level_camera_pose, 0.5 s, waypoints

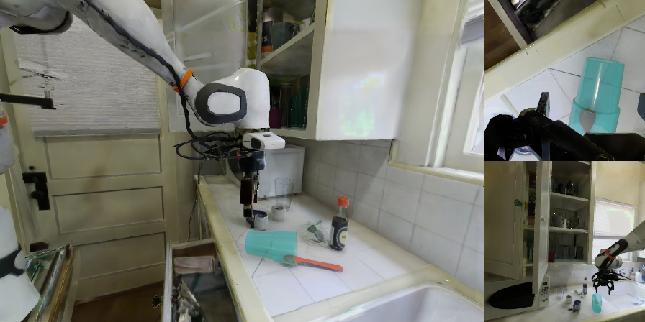R 28 229 488, 2 100 0, 21 -1 98, 89. Camera 386, 0 19 98, 100 -1 0
R507557372502600500521499598089

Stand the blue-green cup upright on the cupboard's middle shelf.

R518564379500600500537500593089
